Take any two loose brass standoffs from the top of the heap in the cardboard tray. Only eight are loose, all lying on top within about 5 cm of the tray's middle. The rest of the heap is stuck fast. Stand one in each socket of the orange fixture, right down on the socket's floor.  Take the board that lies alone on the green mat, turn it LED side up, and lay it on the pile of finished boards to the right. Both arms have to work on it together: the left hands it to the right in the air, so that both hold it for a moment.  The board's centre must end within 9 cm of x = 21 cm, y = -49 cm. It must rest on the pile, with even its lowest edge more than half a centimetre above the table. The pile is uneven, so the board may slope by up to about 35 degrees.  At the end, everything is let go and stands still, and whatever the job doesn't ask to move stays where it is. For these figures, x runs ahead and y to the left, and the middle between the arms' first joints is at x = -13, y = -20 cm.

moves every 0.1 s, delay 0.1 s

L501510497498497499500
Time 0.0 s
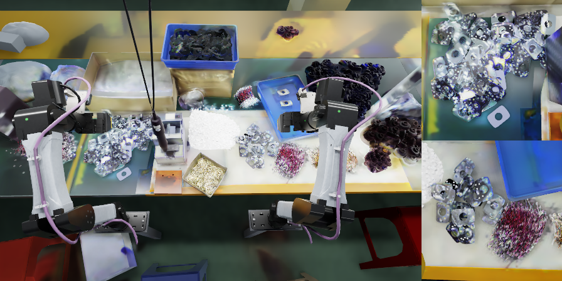C563 R576667350496590543600502506093 L401662347498586551600500503093

L501521494495494498500
L501533490492490498495
L502535489493488498495
L502532490495487498500
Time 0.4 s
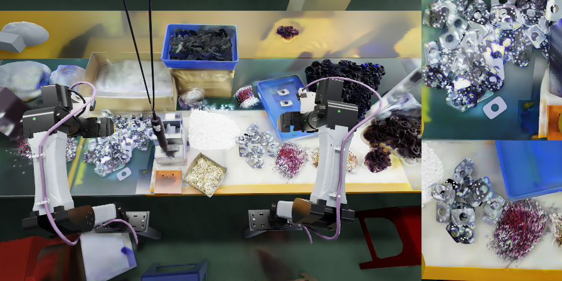C563 R576667350496590543600502506093 L402675343499592539599497510089

L501532490496485498500
L500533491495484498500
L501534491495484498500
L501535492494484498493
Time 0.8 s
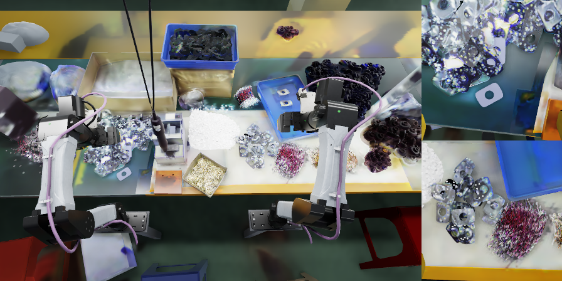C563 R576667350496590543600502506093 L403688339497596529597496524087

L501536491494484498493
L501535491494484498500
L501536491494484498500
L501537491494484498500
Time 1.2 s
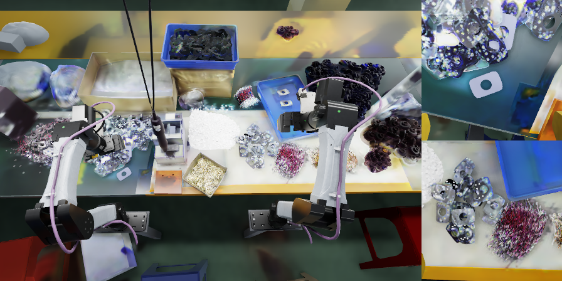C563 R576667350496590543600502506093 L404701335497598518592496538082

L501539491493485498500
L501540491492485498493
L502542491491485498493
L502543491491485498500
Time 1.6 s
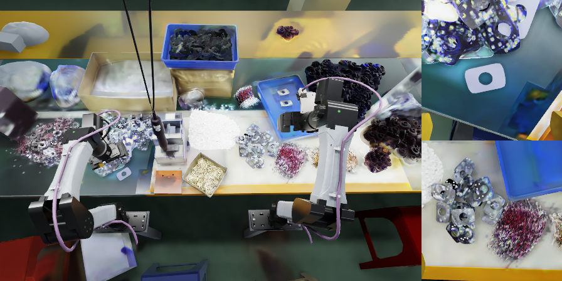C563 R576667350496590543600502506093 L405712331498600510587497549076

L502541492492487498500
L502536495494489499500
L502530497496491499500
L502525497497493499500
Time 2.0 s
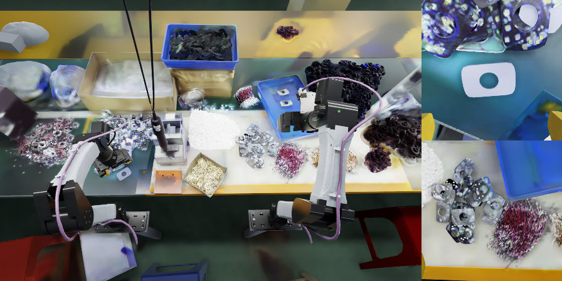C563 R576667350496590543600502506093 L405724329499600502581500559076

L502516498497495499500
L502514498498497499500
L502514498498498499500
L502515496497498499500
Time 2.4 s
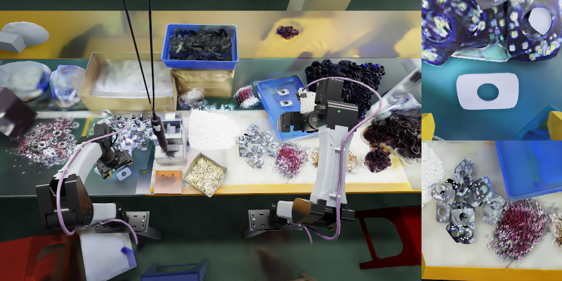C563 R576667350496590543600502506093 L405729329499600502579499561076

L502514495497498499500
L502510495497498499500
L501509495
L502509495497499499500
